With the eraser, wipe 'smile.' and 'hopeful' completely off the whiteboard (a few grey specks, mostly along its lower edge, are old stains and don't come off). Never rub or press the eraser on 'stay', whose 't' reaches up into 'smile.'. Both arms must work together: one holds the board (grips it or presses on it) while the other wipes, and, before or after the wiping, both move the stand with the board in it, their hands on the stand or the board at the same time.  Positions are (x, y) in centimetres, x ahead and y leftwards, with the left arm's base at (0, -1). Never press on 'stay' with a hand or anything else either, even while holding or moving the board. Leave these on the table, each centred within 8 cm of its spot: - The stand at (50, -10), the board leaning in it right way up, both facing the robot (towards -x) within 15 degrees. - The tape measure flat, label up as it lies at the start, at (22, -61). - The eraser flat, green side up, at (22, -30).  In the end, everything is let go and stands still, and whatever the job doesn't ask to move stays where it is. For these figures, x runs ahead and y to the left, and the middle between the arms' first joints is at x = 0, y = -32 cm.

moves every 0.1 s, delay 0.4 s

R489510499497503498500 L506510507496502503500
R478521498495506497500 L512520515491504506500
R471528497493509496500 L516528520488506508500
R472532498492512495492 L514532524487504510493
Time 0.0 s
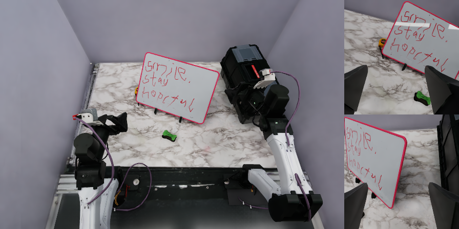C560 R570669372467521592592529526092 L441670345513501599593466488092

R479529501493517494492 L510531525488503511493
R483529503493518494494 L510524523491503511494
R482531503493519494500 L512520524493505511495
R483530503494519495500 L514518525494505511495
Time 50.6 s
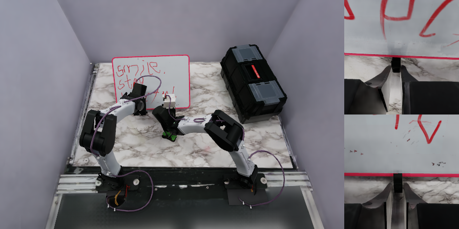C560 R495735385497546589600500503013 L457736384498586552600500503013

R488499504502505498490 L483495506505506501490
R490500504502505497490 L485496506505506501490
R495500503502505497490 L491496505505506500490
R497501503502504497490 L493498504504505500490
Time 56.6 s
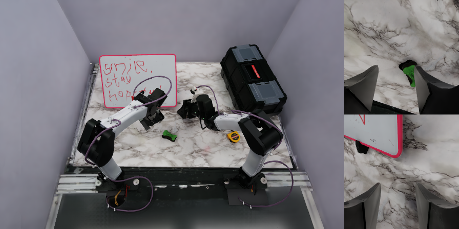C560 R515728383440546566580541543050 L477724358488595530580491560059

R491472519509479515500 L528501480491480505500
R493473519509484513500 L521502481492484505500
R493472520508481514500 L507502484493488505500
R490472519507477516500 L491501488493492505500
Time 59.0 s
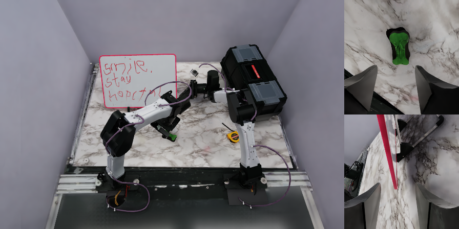C560 R512725404400508503508573568050 L495725349477596513557503582060

R500497500
hold
hold
hold
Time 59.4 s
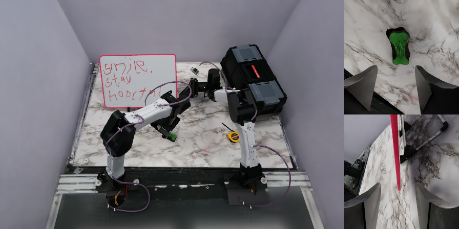C560 R512722404400505500504570571050 L495725349477596513557503582060

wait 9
R488499501 L500509500500498500500
R478500500 L500518500500497500500
R479500501 L499518500500497500500
R474504498 L497524498499496501500
R473508496 L496526498499495502500
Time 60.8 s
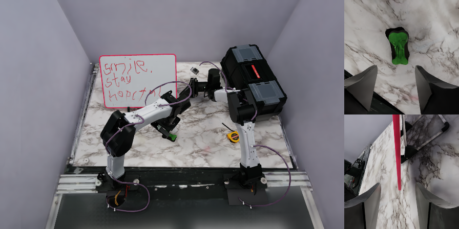C560 R512721404400505500504570571050 L495725349477596513558502582060

R474510497497499499500 L495527497498495502500
R478513497496500499500 L495525497498495502500
R485516497495500499500 L495522497498495502500
R491519496494500499500 L495520497499495502500
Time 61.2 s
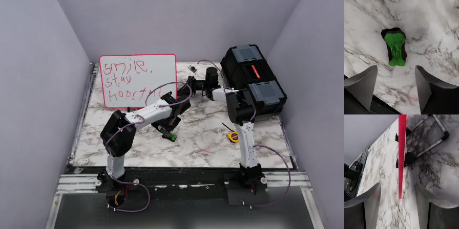C560 R508719405400505501504567574050 L496727350479597515557500582060

R494519497494500499500 L495521496499495502500
R494517497495500499500 L494521495498495502500
R494516497495499499500 L494521495498496503500
R495516496496499499500 L495521496498496503500
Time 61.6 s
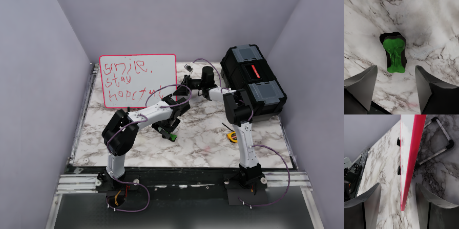C560 R503717405400505501504566575050 L496731350479597514556500583060

R495515496496499499500 L494518495498496503500
R496510496497499499500 L494515495498496503500
R497503498 L493512494498497502500
L493511494498497502500
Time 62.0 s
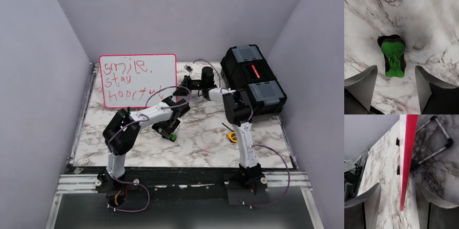C560 R503718406400505501504567574050 L496734351479597514554500584060

L493510494498497503500
L493510494498497503500
L494508495498498502500
L495507496
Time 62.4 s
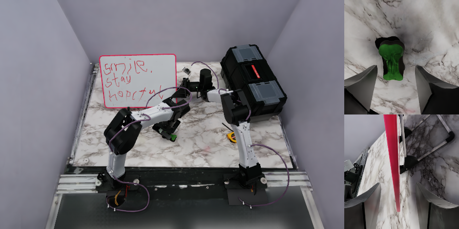C560 R501722405400506500504570572050 L496736351479597514553500585060

L497503498
hold
hold
hold
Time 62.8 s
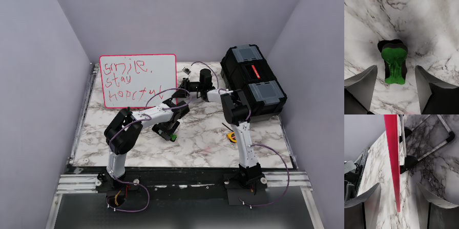C560 R501722405400506500504570572050 L495738350478597513552501585060

L501486500
L501473500
L500459500
L501448501
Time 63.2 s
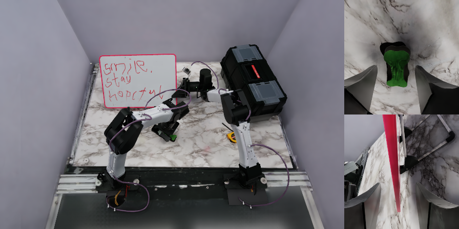C560 R501722405400506500504570571050 L494739350477597512551502586060

L499456499
L497467497
L495477495
L497482496
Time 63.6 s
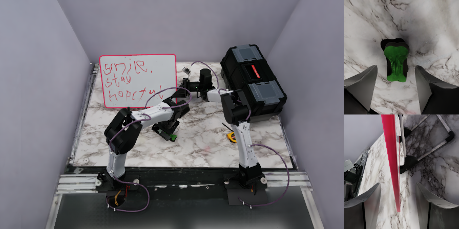C560 R501722405400506500505570571050 L495736350476596511551503586060

L499482499
L500482500
L501484500
L501488501
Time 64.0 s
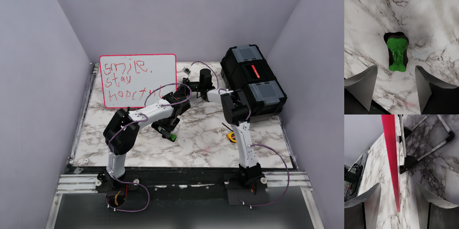C560 R501722405400506500505570571050 L495729350475596510551504586060

L500494500
hold
L501503500
L501503500
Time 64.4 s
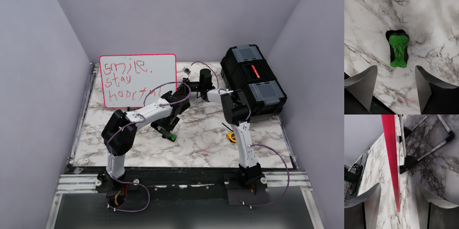C560 R501722405400506500505570571050 L494726350477597512551502586060

L501503501
L501503501
L501503501
L501503501
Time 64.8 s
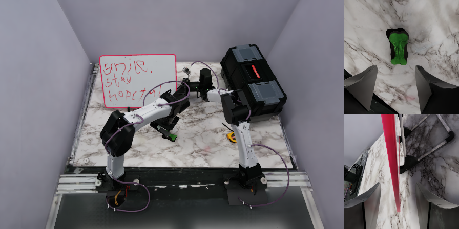C560 R501722405400506500505570571050 L494724349477597512551501586060

L501503501
L501502501
L501503501
L501502501
L501503500
L501502500
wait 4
L500510500
L500519500
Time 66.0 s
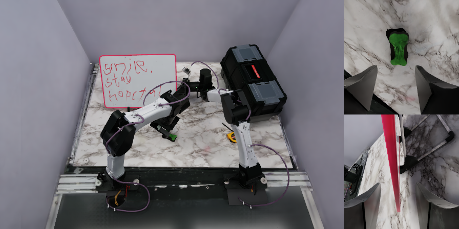C560 R501722405400506500505570571050 L494725350477597512551502586060

L499526499
L497529497
L497527497
L498518498
L497515497
L496514496
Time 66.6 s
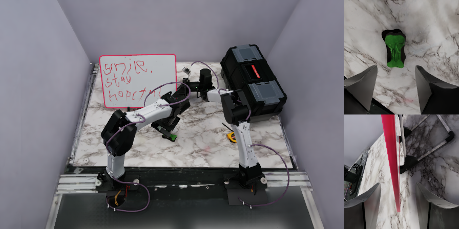C560 R501722405400506500505570571050 L495728350478597513551500586060

L495516495
L495516495
L495516495
L494516495
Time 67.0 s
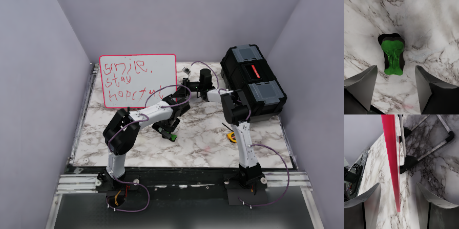C560 R501722405400506500505570571050 L496733351478597513551500586060

L494513495
L495509495
L494507495
L494506494
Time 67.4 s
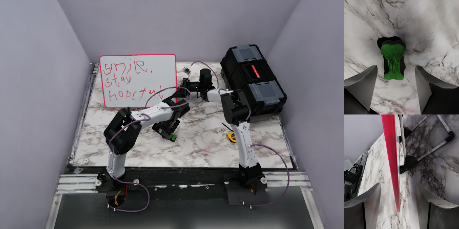C560 R501722405400506500505570571050 L496736351478597513551500586060

L494506494
L493506494498500503500
L494505495
L496504496
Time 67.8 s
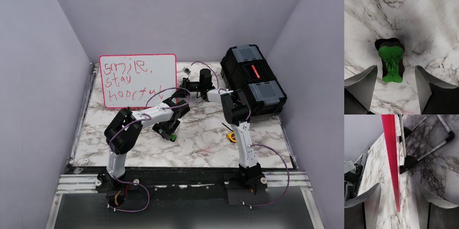C560 R501722405400506500505570571050 L496737351479597513551500586060

L497502497
L498501498
hold
hold
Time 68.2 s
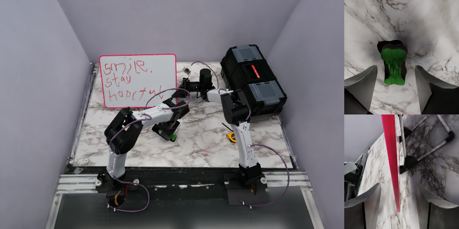C560 R501722405400506500505570571050 L495738350478597512551501586060

hold
L499486500
L499472500
L499459500
L502448503
L501456502
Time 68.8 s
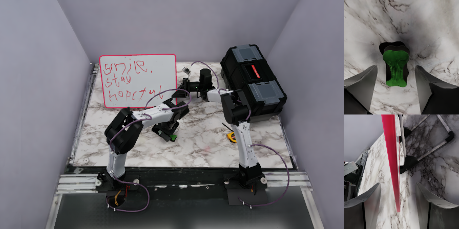C560 R501722405400506500505570571050 L494739350477597512551502586060

L499467500502500498500
L498477499
L500482500503500498500
L502483502503500497500
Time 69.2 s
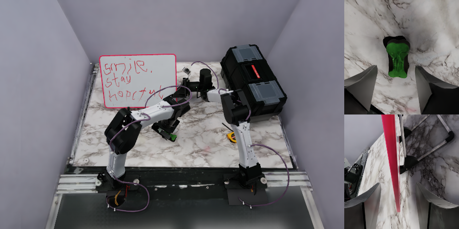C560 R501722405400506500505570571050 L495732350475596510551504586060

L503483502503500497500
L502484503503499497500
L503487503503500497500
L502494502
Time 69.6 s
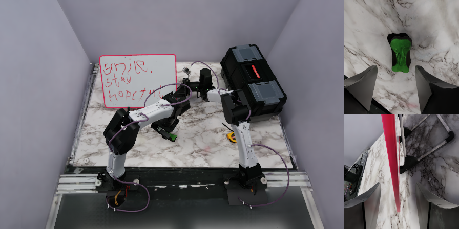C560 R501722405400506500505570571050 L494729349474596509551506586060

hold
L501502501
L501503501
L500502501
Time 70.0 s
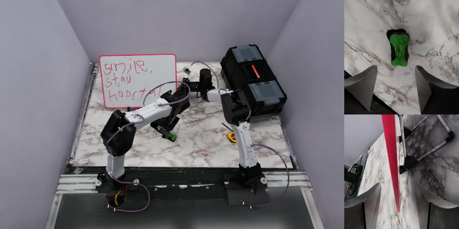C560 R501722405400506500505570571050 L494725349477597512551502586060

L500502501
L500502501
L501502500
L501502500
L501502501
L500502501
L500502501
L501502500
L501502500
L501502501
L500502501
L500502501
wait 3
L501510500
L500519500
L499518499
L497523497
L497522497
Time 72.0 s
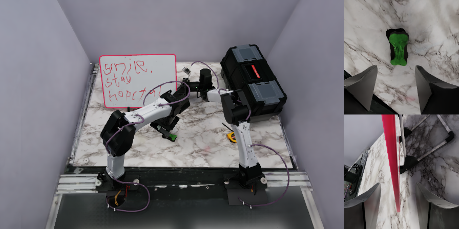C560 R501722405400506500505570571050 L494725349477597512551502586060

L496523497
L496518497
L496516497
L496514497
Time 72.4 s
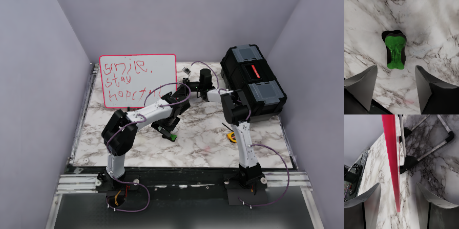C560 R501722405400506500505570571050 L495729350478597513551500586060

L495515496
L495516495
L495516495
L495516495
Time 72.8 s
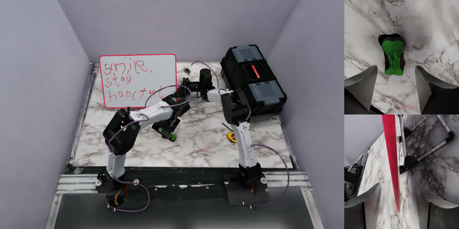C560 R501722405400506500505570571050 L496733351478597513551500586060

L494513495
L494510495
L494507495
L494506495
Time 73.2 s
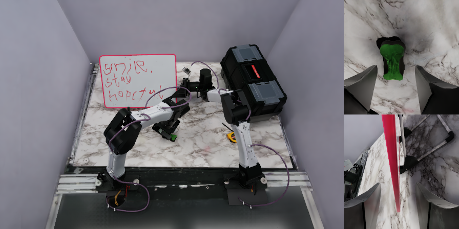C560 R501722405400506500505570571050 L496736351478597513551500586060

L494506495
L494505495
L496502497
L498501499
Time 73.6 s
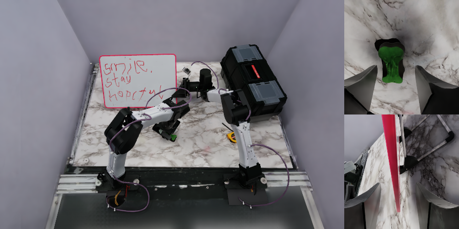C560 R501722405400506500505570571050 L496737351479597513551500586060

hold
hold
hold
L500486500
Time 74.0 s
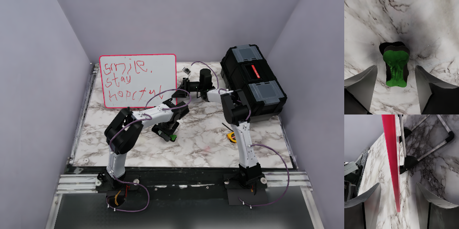C560 R501722405400506500505570571050 L495739350477597512551502586060

L500472500
L500459500
L501447501
L500456500
L497467498
L496478496
L497483498
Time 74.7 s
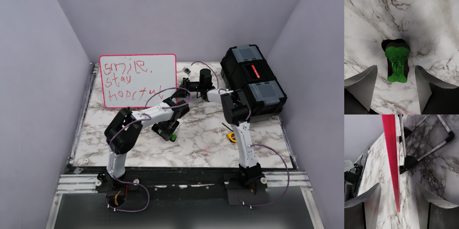C560 R501722405400506500505570571050 L495735350476596511551503586060

L500483500
L501484501
L502485501502500498500
L502488501
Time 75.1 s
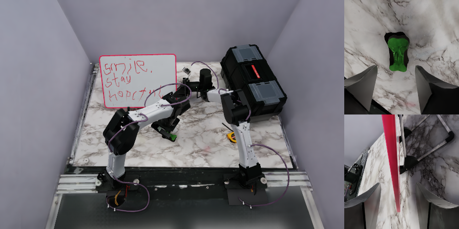C560 R501722405400506500505570571050 L494729350475596510551504586060

L501494501
hold
L499502500
L500502500
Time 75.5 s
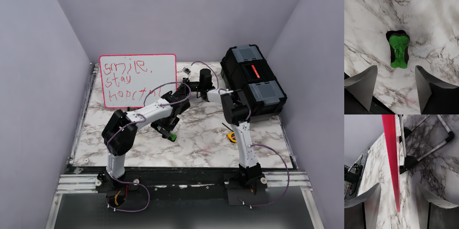C560 R501722405400506500505570571050 L494727349476596511551503586060

L500502500
L500502500
L500502500
L500502500
L500502500
L500502501
L500502500
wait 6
L500511500
L500520500
L500527500
L500529500
L501526501
L502519502
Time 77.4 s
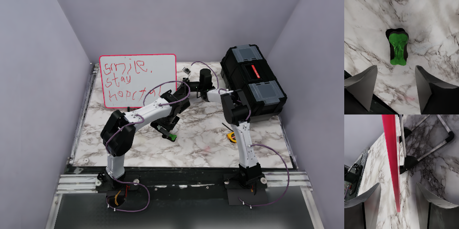C560 R501722405400506500505570571050 L494725350477597512551502586060

L501516501
L501515501
L499517499
L499518499
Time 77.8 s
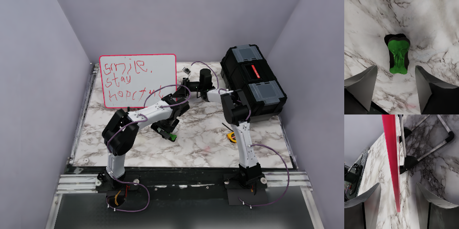C560 R501722405400506500505570571050 L494731349476597511551502586060

L499518498
L499516499
L499513499
L498510499
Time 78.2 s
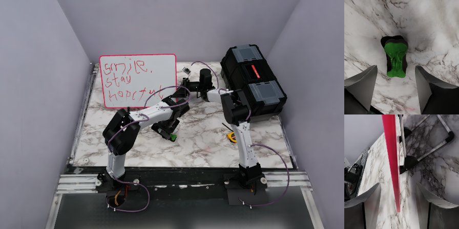C560 R501722405400506500505570571050 L495734350477597512551501586060

L498508499
L498508498
L498508497
L498508497
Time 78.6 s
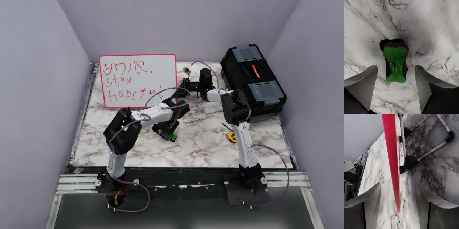C560 R501722405400506500505570571050 L495737350477597512551501586060

L497507498
L498504499
hold
hold
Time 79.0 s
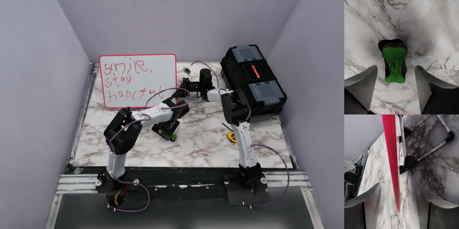C560 R501722405400506500505570571050 L495737350477597512551501586060

hold
L501501500
L503502501
R500500500500500500460 L503502501500500500460
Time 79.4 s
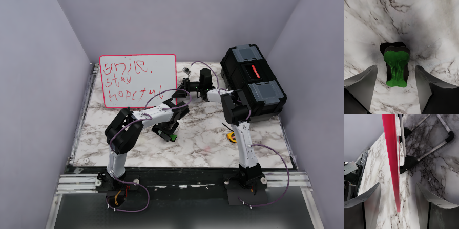C560 R501722405400506500505570571050 L494739350477597512551502586060

R500500500500500500460 L502501501500500500460
R500500500500500500462 L502499501501500499460
R500500500500500500488 L502498501501500499476
R500500500500500500495 L502498501501500499476
L502498501501500499476
L501498500
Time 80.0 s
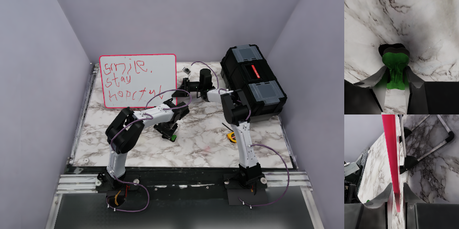C560 R501722405400506500505570571008 L494740350476596511551503586025

L501498500
L501483501
L500468501
L500461502501501500490
L498452510504505501490
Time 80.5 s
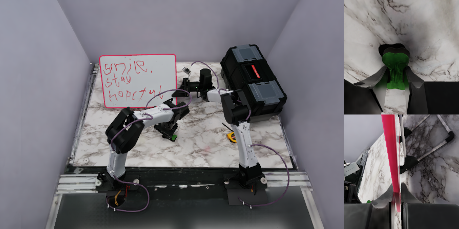C560 R501722405400506500505570571005 L495740350477597512551502586025

L492448516506509503490
L491458513505509503490
L486461519507513505490
L481463525508517507490
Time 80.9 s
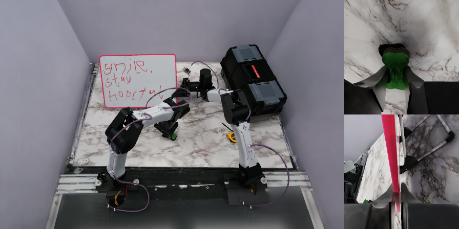C560 R501722405400506500505570571005 L495737350476596511551503586025

L483468524508515506490
L483464530510517506490
L482461532512519507490
L486465528510517505490
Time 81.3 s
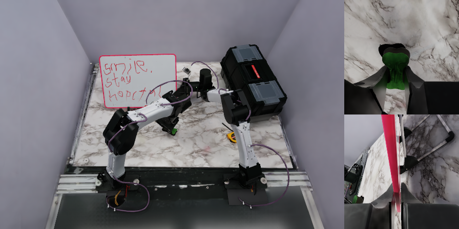C560 R501722405400506500505570571005 L495727355475595519558499582025

L486462534512518505490
L486460537514520505490
L490464534513517504490
L490461539515518504490
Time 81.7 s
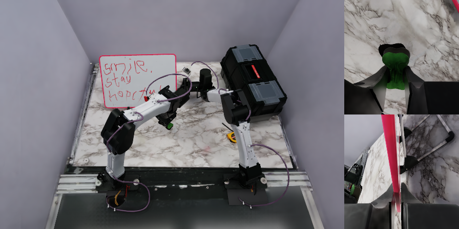C560 R501722405400506500505570571005 L490721361472592529569498573025

L490458543516519504490
L493462539515517503490
L492459543516517503490
L492457546517519504490
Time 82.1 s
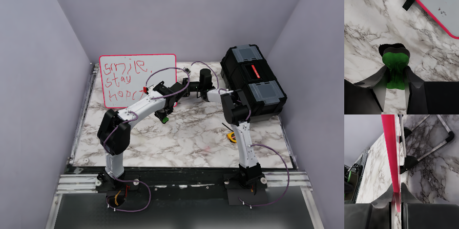C560 R501722405400506500505570571005 L486716368472588538578498563025

L494460541516517503490
L493457546518517503490
L493455548519518504490
L495457544518517503490
